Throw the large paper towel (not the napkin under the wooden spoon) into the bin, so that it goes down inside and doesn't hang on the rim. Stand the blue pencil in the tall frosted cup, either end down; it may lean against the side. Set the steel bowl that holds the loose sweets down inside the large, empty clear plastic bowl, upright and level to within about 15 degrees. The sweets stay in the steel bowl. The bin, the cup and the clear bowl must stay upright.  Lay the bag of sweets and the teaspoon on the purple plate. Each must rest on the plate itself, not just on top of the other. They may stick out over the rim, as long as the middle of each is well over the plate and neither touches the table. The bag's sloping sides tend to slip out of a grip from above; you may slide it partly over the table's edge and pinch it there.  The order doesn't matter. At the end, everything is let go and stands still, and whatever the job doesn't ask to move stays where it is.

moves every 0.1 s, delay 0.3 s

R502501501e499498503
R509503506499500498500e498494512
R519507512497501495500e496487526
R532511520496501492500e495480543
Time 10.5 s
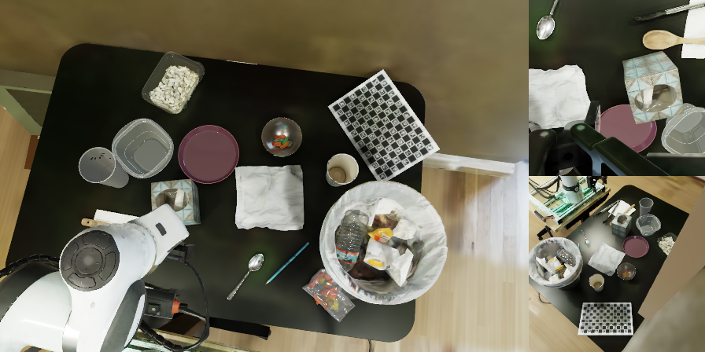C577 R446705264499599511402497517088e417616143

R544517529493501489500e495474563
R552524536491499488500e500471581
R556534543490498489500e508472596
R558545548489495491500e520477607
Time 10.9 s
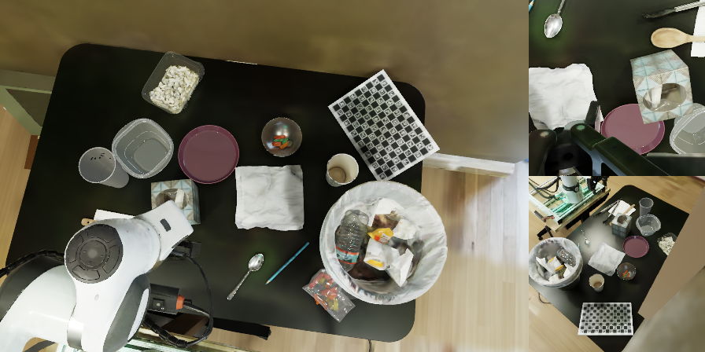C577 R450707266503599510402501518088e417614148

R557556551489493493500e533485613
R554567552489492497500e546495614
R548576553491491501500e557507610
R541582552493491504500e566518602
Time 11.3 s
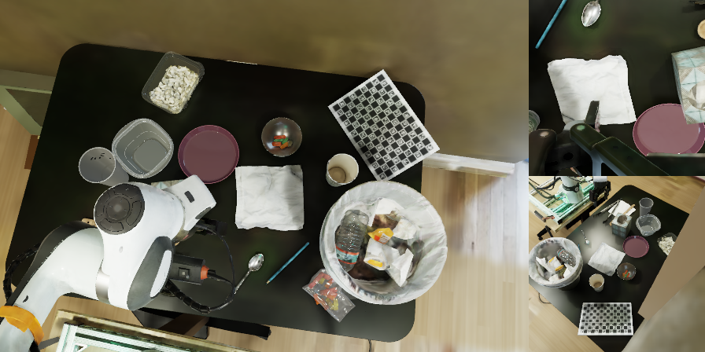C577 R465716276515599502402514517088e418607170

R534585549496491506500e571528591
R528584546499492508500e573536577
R520578543502493511500e574540561
R513569540503494511500e569542547
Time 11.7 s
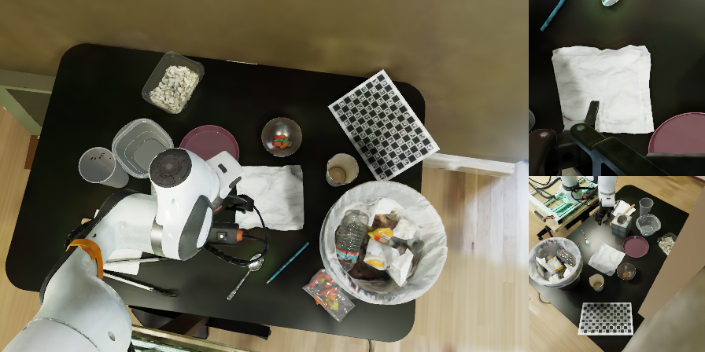C577 R477737288515599495402516508088e431608198

R509557536504495510500e560540535
R506543531505496508500e547534524
R504528524504497506500e533525515
R504514517503497504500e520515508
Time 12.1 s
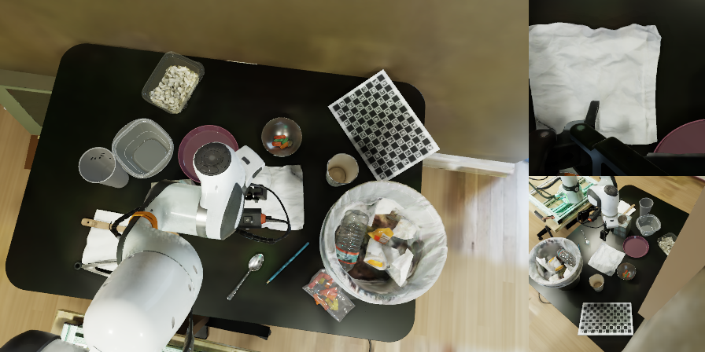C577 R482761297506600496400507503088e450617216

R504504512502497502500
R504498509
R503497506
R503497505
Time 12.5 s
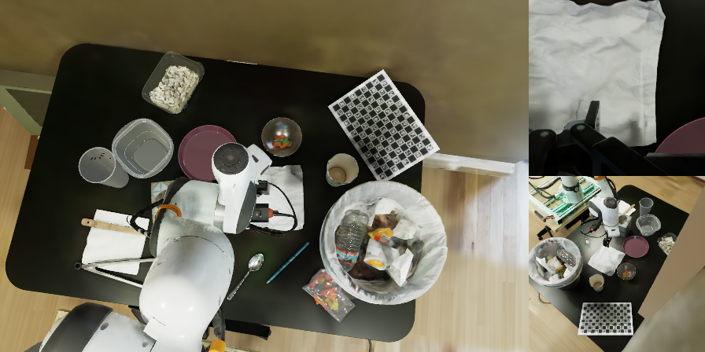C577 R482770302500600498400500502088e460624221

R503498503
R503499503
R502500501
hold
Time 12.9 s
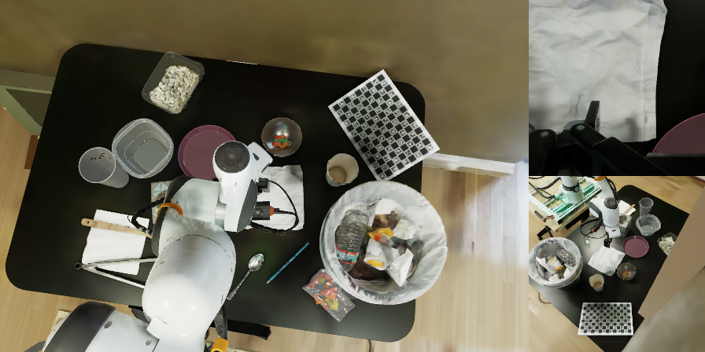C577 R483770304500600499400500501088e460625222

hold
hold
hold
hold
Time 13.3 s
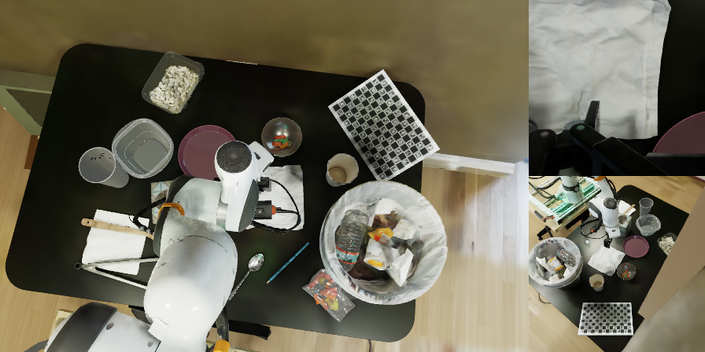C577 R483770304499600500400499500088e461625221

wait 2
R497514500500501499462
R493529501500501499462
R490539502500502500465
R490545502500503500476
R493542503500503499486
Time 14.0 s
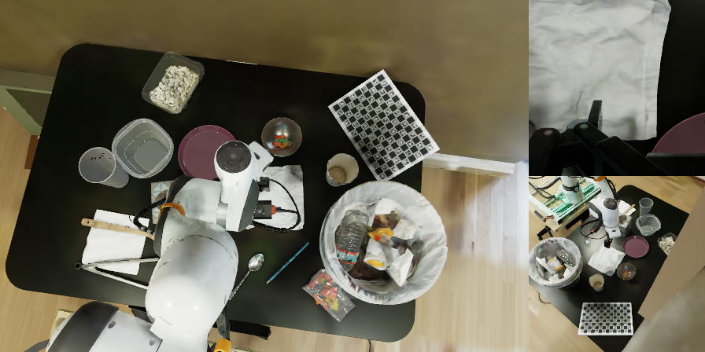C577 R483771304500600500400500499079e462626222

R497536504500503499500
R499528504500503498500
R501522504501503498500
R502515504501503498500
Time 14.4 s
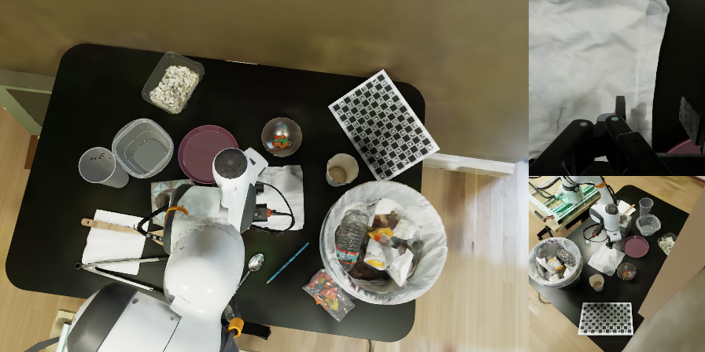C577 R480783303498600499400498498050e465632227

R502512503500503498500
R502510502500503498500
R502510502500503498500
R502511502500503498500
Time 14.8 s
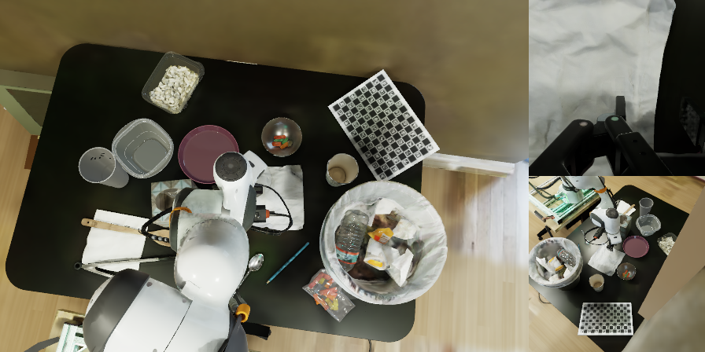C577 R479789304498600500400498498050e467636231

R502509502500503498500
R502508502501503498500
R502507502501503498500
R502506501500503498500
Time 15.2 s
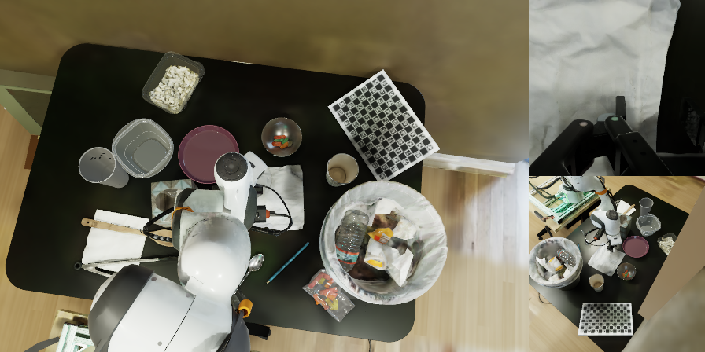C577 R479792304498600499400498498050e467638232

R502506501500503498500
R502506501500503498460
R502505501500503498460
R501505500500502498460
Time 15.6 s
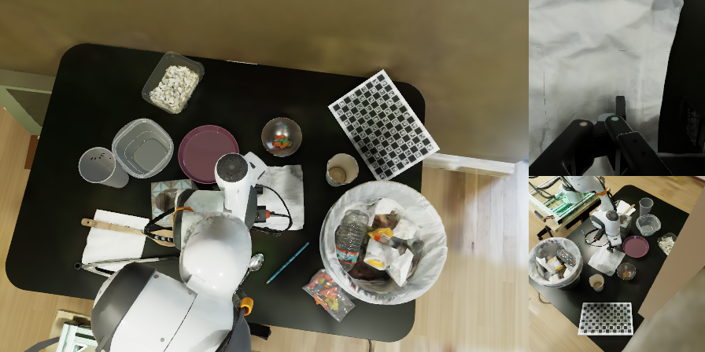C577 R479793304498600500400498499050e468639233

R499506499500502498464
R500506498500502498474
R503506497500502499484
R505506496500502499491
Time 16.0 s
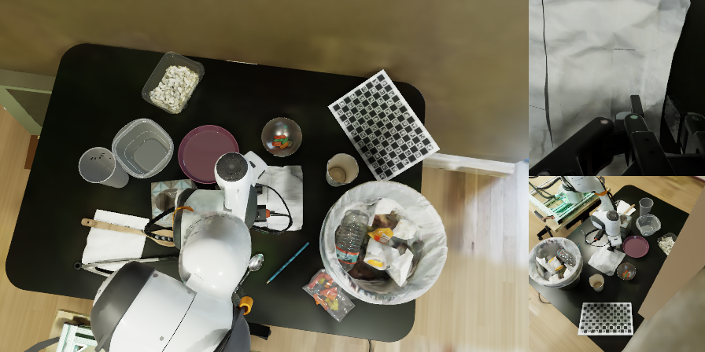C577 R479793305499600500400499499021e467639233

R504505496500502499491
R503505495499502499491
R501505495
R501505495
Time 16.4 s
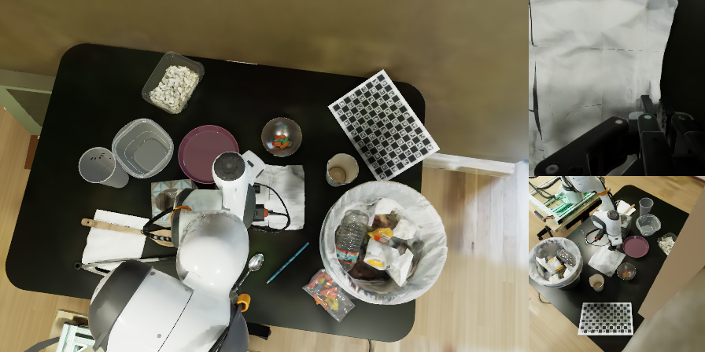C577 R479793306499600501400499500009e467639234

R501505495
R501505495
R501505495
R501505495
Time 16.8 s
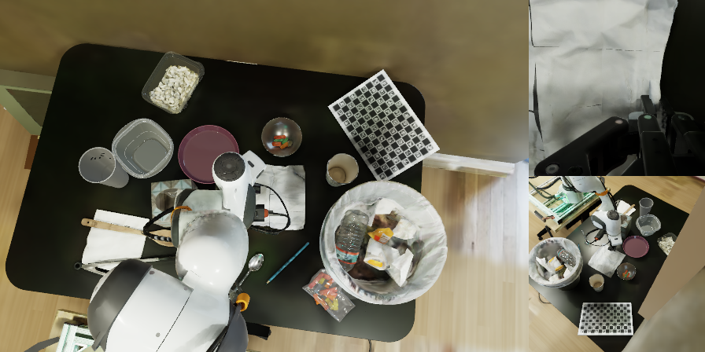C577 R479793306500600501400500500009e466639234

R501505495
R501505495
R501505495
R501505495
R501505495
R501505495
R501505495
R501505495
R501505495
R501505495
R501505495
R503493495
R505480495
R507468495
R508456494
R509441490498499499491
R509431486498499498491
R512420480498498497491
R514414474497498496491
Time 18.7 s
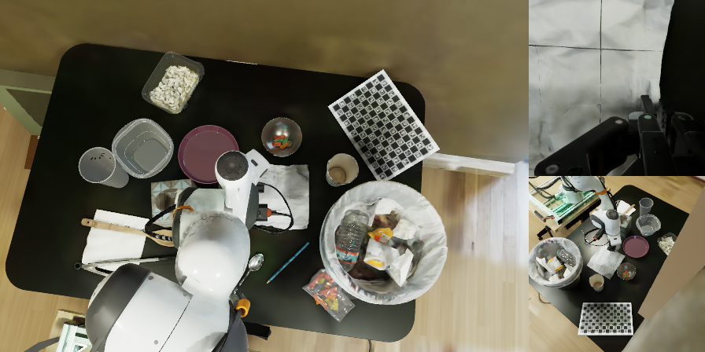C577 R483789307501600502400501502009e466636231

R507433474497498497491
R507432472497498496491
R507431471497498496491
R510423471497498495491
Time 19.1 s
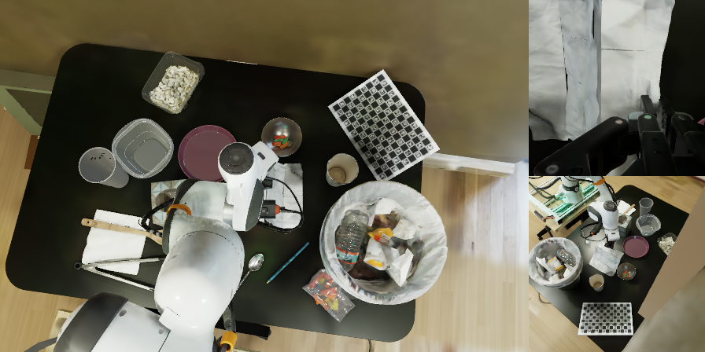C577 R489770306505600503400505503009e462626223

R514416470497498495491
R507436473497498496491
R506436472496498496491
R506436471496498496491
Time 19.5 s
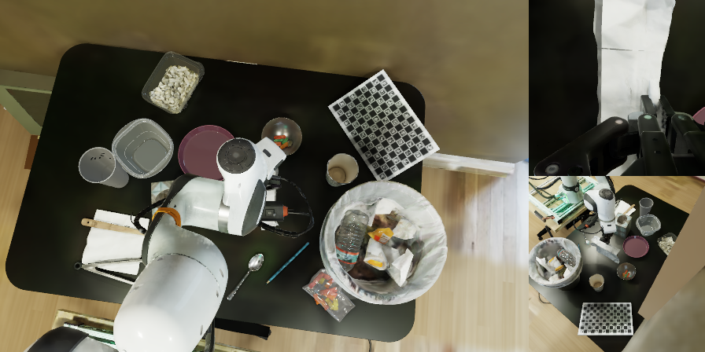C577 R495752302510599503401510503009e453617214

R510429468497498496491
R514422466497498495491
R517420463497498495491
R518421461497498495491
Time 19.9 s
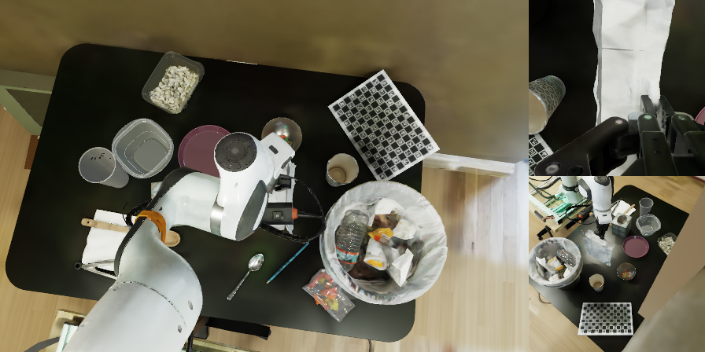C577 R502734298516599502401516503009e443611206

R520424459498498495491
R521428458498498496491
R521431456498498496491
R521433456498498496491
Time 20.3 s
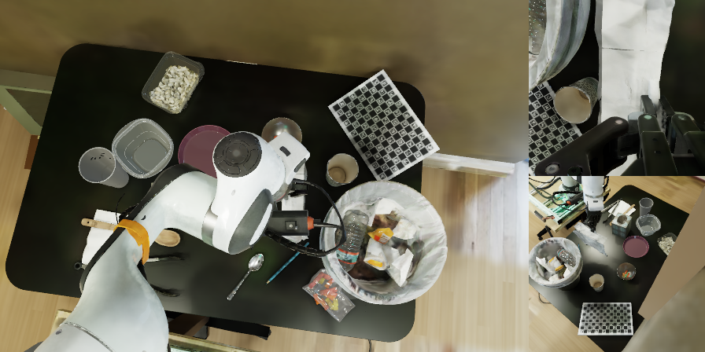C577 R510713290523597501403523503009e432607197

R519439459498498497491
R517445463498498498491
R517456470498498499491
R519464475498497500491
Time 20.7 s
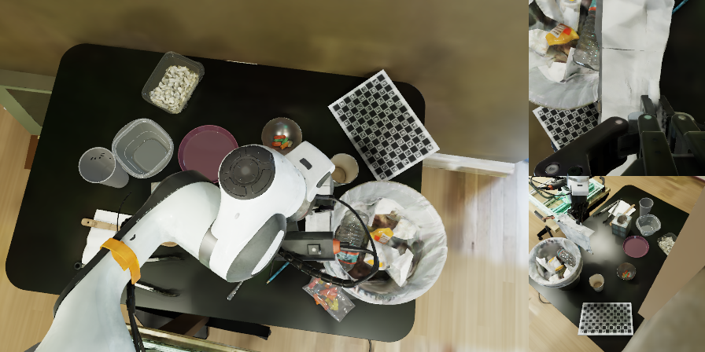C577 R521693279531595500405531503009e424606190

R525475481498497501491
R531482485498497501491
R534487489498497502491
R538496494498497503491
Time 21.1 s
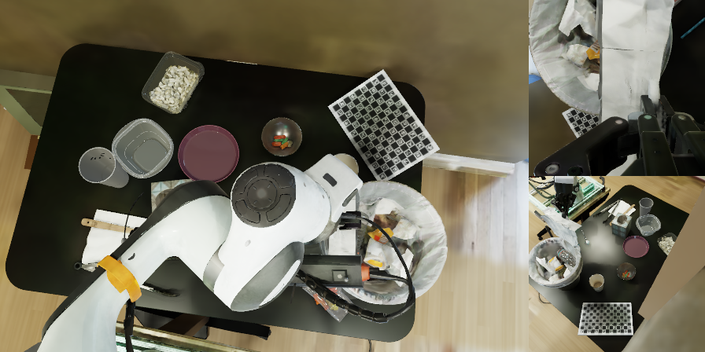C577 R530680270535594500406535503009e421605188

R541503498498497503491
R541508501498497503491
R538518504498497504491
R534526505498497505491
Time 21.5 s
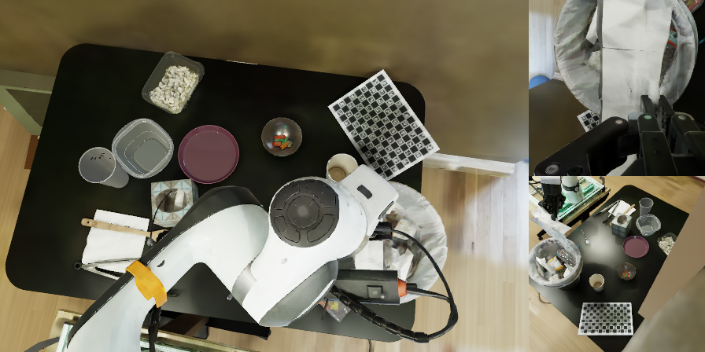C577 R542677266536593501407536504009e426606189

R530529506499496505491
R523534506500496505491
R517537506500496505491
R512538505500497505491
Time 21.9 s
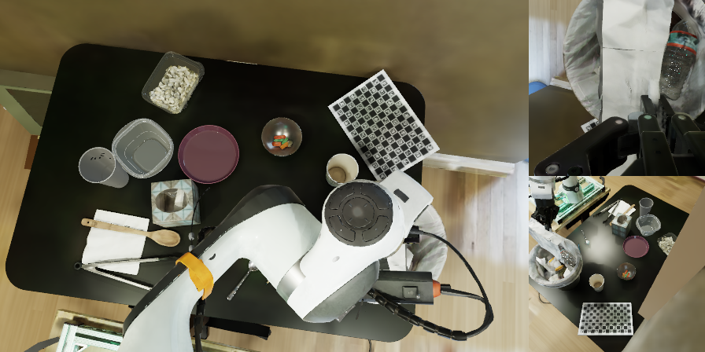C577 R553683265532595499405532504009e437607193

R508540505500497506491
R507540505500497506491
R506539504501496506491
R504540505501496506491
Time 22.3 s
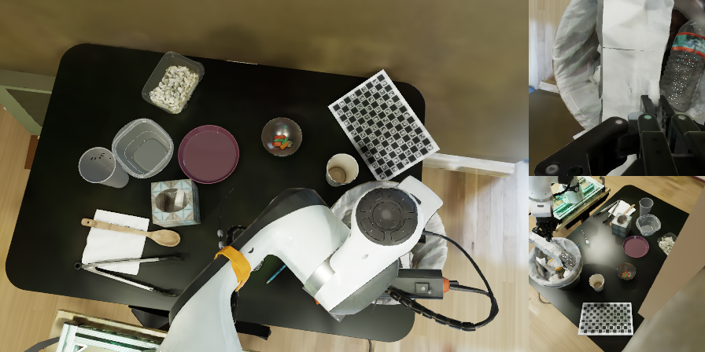C577 R559697265527596499404527504009e446609197

R503540504501497506491
R501537505502497506491
R500526505502497504491
R499521505502497504491
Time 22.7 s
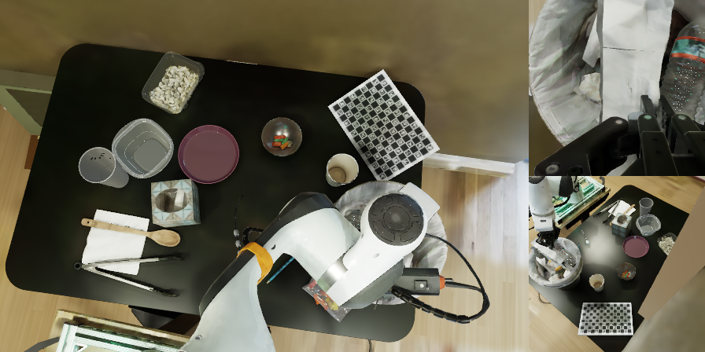C577 R561711265522597498403522503009e453612199

R499516505502497504491
R498513505502497503491
R499510505502497503491
R499508505502497503491
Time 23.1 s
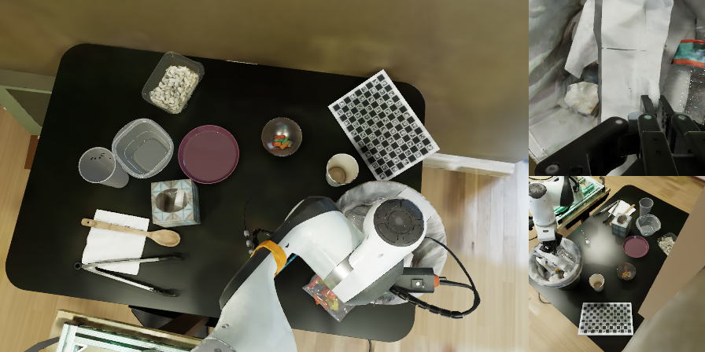C577 R561722265518598498402518503009e459615201

R499506504502497503491
R499505504502497503491
R499504505502497503491
R498505505502497503491
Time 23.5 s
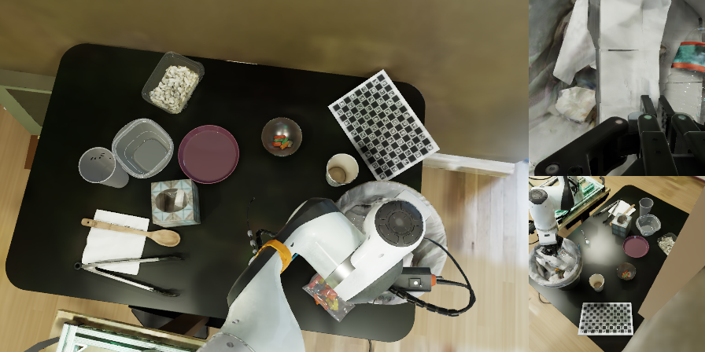C577 R561726265517599498401517503009e461616202

R498503505502498502491
R498501505502498502491
R498499505502498502491
R497497504502498502491
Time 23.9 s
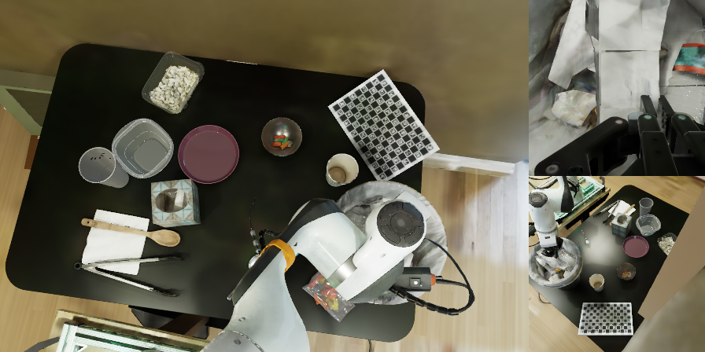C577 R562729265515599498401515502009e463617202

R497497504502498502491
R497497504502498502491
R497497504502498502491
R497497503
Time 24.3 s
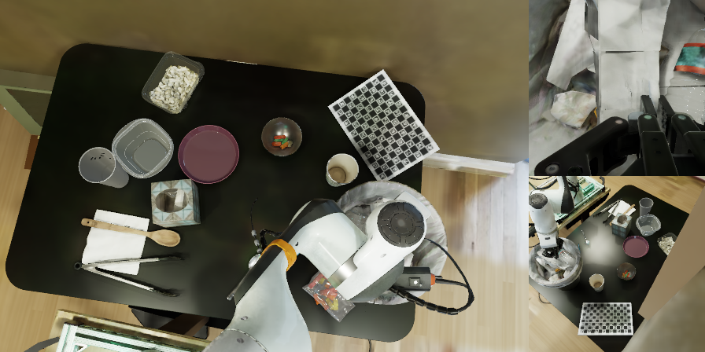C577 R562730265515599498401515502009e463618203

R497498502
R497498502
R497498501
R498499500
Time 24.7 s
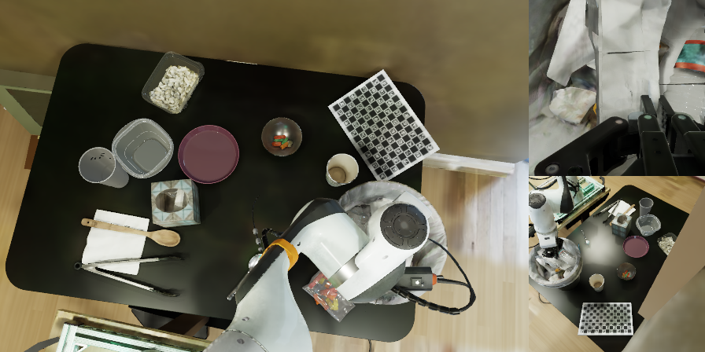C577 R562729266514599499401514501009e463618203

R498499499
R499499499
R499499498
R499499499
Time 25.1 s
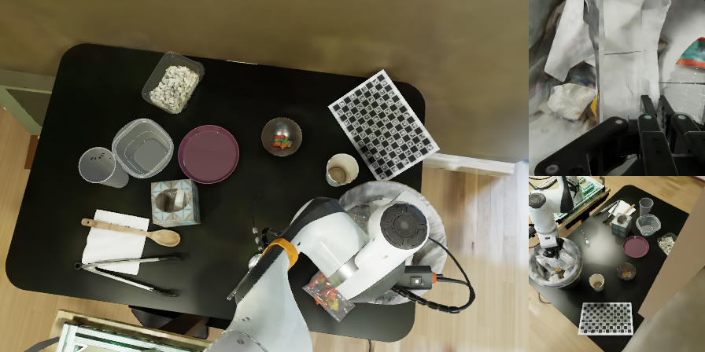C577 R561729267514599500401514501009e463618202

R499499499
R498499499
R499499499
hold
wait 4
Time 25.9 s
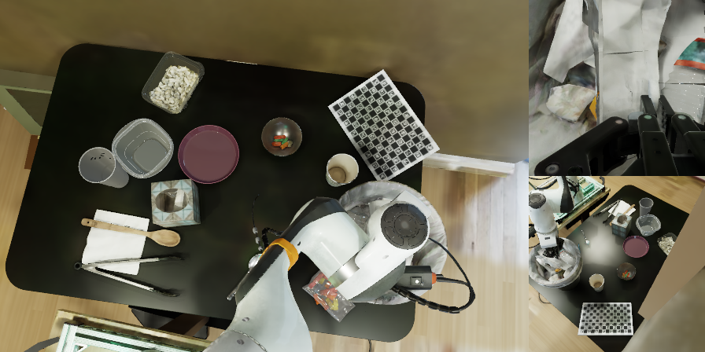C577 R561729267513599500401513501009e463618202

R499499499500500500531
R499499499500500500531
R499499500500500500530
R499499500500500500520
R499480500500500500510
R499462500
